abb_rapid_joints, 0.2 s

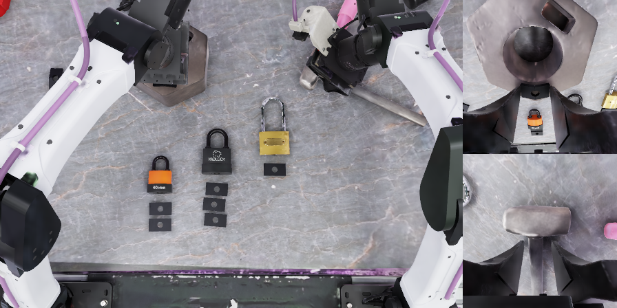R joints 8 126 92 -45 -22 -52, 426 -198 19, 12 40 -91, 90 -44 -8, 42. L joints -27 120 101 -53 -9 -23, 402 113 93, 32 0 -95, -4 -100 -1, 42. Camera 142 -6 851, 15 0 -99, 1 -100 0
T_ROB_R: MoveAbsJ [8.3,126.0,92.0,-45.3,-22.2,-52.3], vmax, fine, tool0;
T_ROB_R: g_MoveTo 42.2;
T_ROB_L: MoveAbsJ [-27.1,120.0,100.6,-53.4,-8.7,-23.3], vmax, fine, tool0;
T_ROB_L: g_MoveTo 42.5;

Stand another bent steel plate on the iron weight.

T_ROB_R: g_MoveTo 41.7;
T_ROB_L: MoveAbsJ [-27.1,119.2,100.4,-53.6,-8.9,-23.2], vmax, fine, tool0;
T_ROB_L: g_MoveTo 31.8;
